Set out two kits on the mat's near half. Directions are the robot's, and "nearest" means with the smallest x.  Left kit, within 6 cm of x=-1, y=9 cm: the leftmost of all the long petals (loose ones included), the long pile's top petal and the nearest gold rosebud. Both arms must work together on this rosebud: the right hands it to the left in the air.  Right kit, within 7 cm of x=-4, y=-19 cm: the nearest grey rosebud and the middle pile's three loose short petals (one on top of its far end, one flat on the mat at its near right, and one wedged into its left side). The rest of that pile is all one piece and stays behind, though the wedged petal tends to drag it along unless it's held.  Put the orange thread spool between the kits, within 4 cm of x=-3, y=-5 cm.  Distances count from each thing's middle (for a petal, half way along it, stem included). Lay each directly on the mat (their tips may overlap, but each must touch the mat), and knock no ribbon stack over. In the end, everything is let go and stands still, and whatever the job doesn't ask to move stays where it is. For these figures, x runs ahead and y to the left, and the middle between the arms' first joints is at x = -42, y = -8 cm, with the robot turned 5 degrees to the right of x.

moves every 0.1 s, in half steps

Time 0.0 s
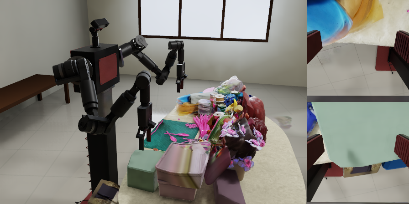C520 R489682579500600500465500406086e437650571 L551681798501600500466500406088e522652837

L500504487e502500493
L500516460498500505500e505502479
L499528415495498510500e510504456
L492540373494498513500e513502431
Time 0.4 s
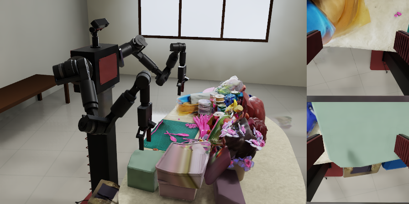C520 R489682579500600500465500406086e437650571 L551685785497600498468497405087e524653830

L484548340495500515500e513500412
L477554319497498516500e513494395
L468556305498498513500e509488384
L461556304501496508500e502480378
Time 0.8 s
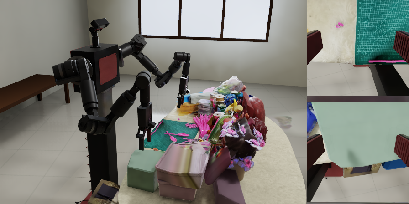C520 R489682579500600500465500406086e437650571 L546696746487599495472491404087e526651808

L454554310505496502500e497472375
L455550325506496498500e492464377
L462544342505494492500e484460387
L470538364506494487500e480458397
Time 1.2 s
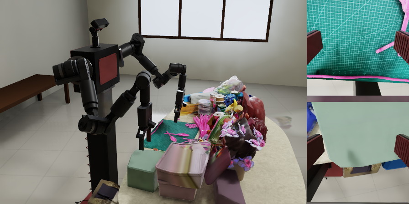C520 R489682579500600500465500406086e437650571 L538707710490600498477496403087e524644784

L481530388505496485500e478460410
L489522412503496486500e478464427
L496514437502496489500e482472449
L498508467502498493500e489484470
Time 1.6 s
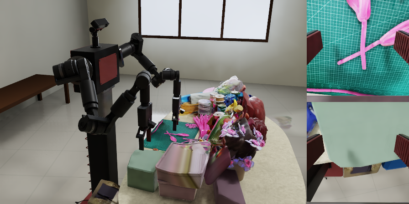C520 R489682579500600500465500406086e437650571 L536711693500600500480499402087e520637770

L498504490e497494491
hold
L501502504
L501502504
L501502504
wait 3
R500500500500500500495 L498504501500500500495
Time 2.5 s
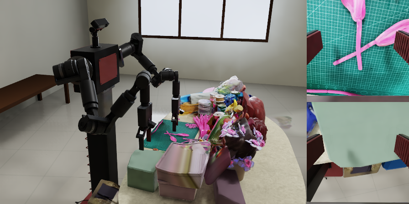C520 R489682579500600500465500406086e437650571 L535711692501600500480500402087e519636768

R500500500500500500495 L496508499500500500495
R500500500500500500495 L496510499500500500495
R500500500500500500495e490488478 L497512499500498500495
R500500500500500500495e487484471 L498512501500498500495e509494507
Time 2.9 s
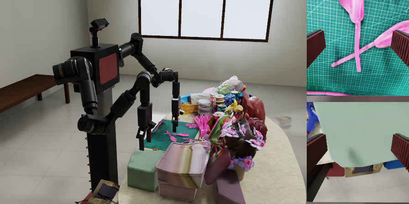C520 R489682580500600501464501407080e436649570 L536712691501600499480499402082e519637768

R499500498500498500495 L496510501500500500495e511492507
R499500498500500500495 L498510501500502500495
R501500502500500500495 L500510500500500500495
R501500502500500500495e487480471 L497512499500500500495
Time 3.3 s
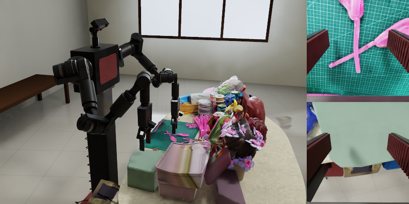C520 R489682579500600501464501407072e436648568 L534715691501600499480499402073e520636769

R500500500500500500495e486478467 L496512499500500500495
R497500499500498500495 L498514501500500500495
R498500501500500500495 L500516500500500500495e508494505
R501500502500502500495 L498518501500500500495e510492505
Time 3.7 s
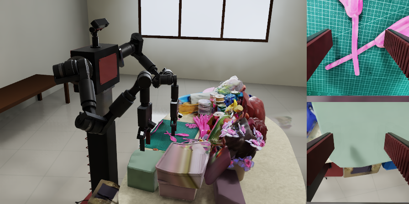C520 R489682579500600500465500406066e434646565 L533717691500600499480499402067e520637769

R501500502500502500495e487478471 L503518501500500500495
R500500500500500500495e488478472 L503510501500500500495
R497500497501498502495 L501502502500500500495
R498500501500502500495 L500500500500500500495
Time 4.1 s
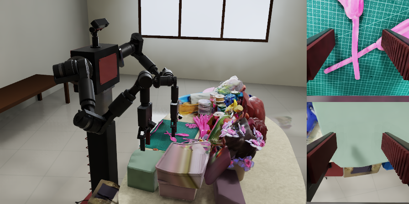C520 R489682579500600500465500406058e433644562 L533720691501600499480499402060e520636770

R501500502500502500495 L500500500500500500495
R501500502500500500495 L500500500500500500495
R500500500500500500495 L500500500500500500495
R500500500500500500495 L500500500500500500495
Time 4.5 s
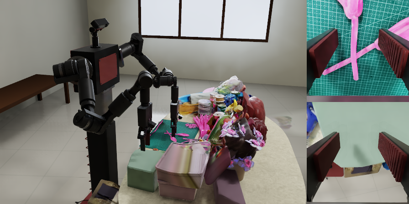C520 R489682579500600500464500407051e433644562 L533720691501600499480499402053e520636770

R500500500500500500495 L500500500500500500495
R500500500500500500495 L500500500500500500495
R500500500500500500495 L500500500500500500495
R500500500500500500495 L500500500500500500495
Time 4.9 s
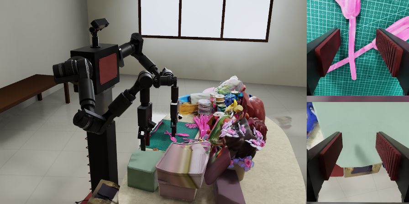C520 R489682579500600500464500407045e433644562 L533719690500600498480499402047e520636770

R500500500500500500495 L500500500500500500495
R500500500500500500495 L500500500500500500495
R500500500500500500495 L500500500502500499495
R500500500500500500495 L500500500502500499495
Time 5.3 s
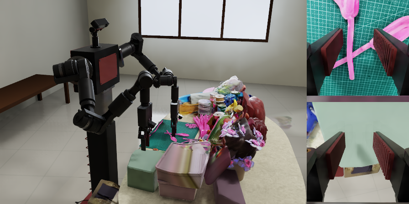C520 R489682579500600500464500407037e433644562 L534719690501600499480499402040e520636769

R500500500500500500495 L501500502500500500495
R500500500500500500495 L501502502500500500495
R500500500500500500495 L500502500500500500495
R500500500500500500495 L501500502500500500495
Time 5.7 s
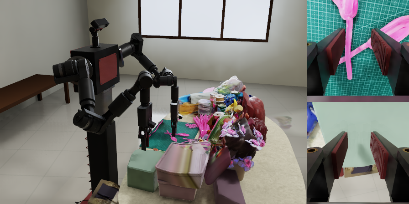C520 R489682579500600500464500407030e433644562 L534719690501600498480499402034e520636769

R500500500500500500495 L501500502500500500495
R500500500500500500495 L500500500500500500495
R500500500500500500495 L500500500500500500495
L500500500500500500495
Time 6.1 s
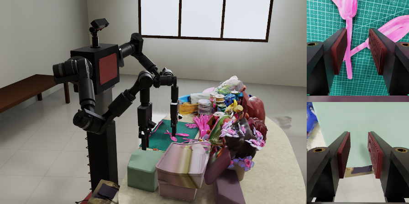C520 R489682579500600500464500407023e433644562 L533719689501600498480498402028e520636769

L500500500500500500495
L501502502500500500495
L499502503500500500495
L498500501500500500495
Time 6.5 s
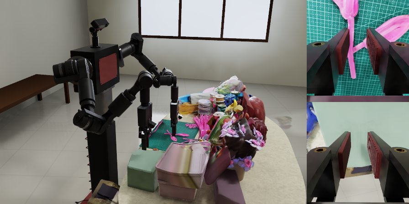C520 R489682579500600500464500407022e433644562 L533719689501600498480498402022e520636770

L501500502500500500495
L501502502500500500495
L501502502502500499495
L501500502502500499495
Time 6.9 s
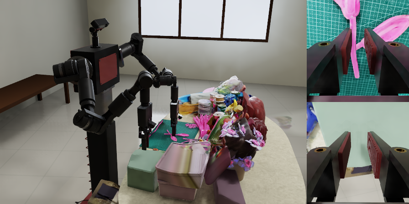C520 R489682579500600500464500407022e433644562 L533719689501600498480498402017e520636769

L499500503500500500495
L499502503500500500495
L501502502500500500495
L501500502500500500495
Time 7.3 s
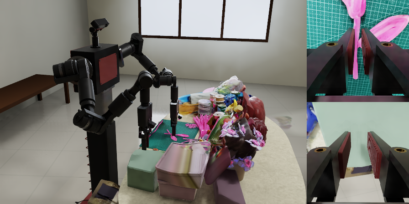C520 R489682579500600500464500407022e433644562 L533719689501600498480498402008e520636770

L501500502500500500495
L501502502500500500495
L501502502500500500495
L501500502500500500495
L501492502501498502508
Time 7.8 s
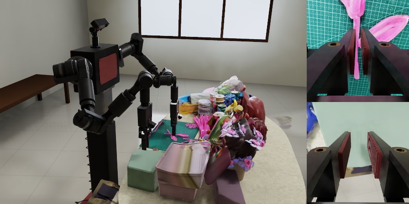C520 R489682579500600500464500407022e433643561 L533719690501600498480498402007e520636770

L501486502
L500484500
Re491484482 L499488498
Re490480478 L501488497
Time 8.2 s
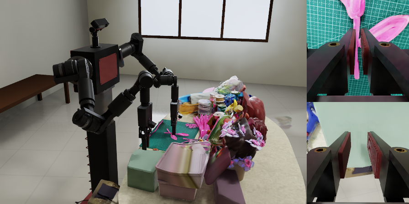C520 R490682580500600501464501407022e432642560 L533719692500600500481500402007e521636770

L501486497e513484502
L501486497e513482502
L504488499
Re490480478 L501490497
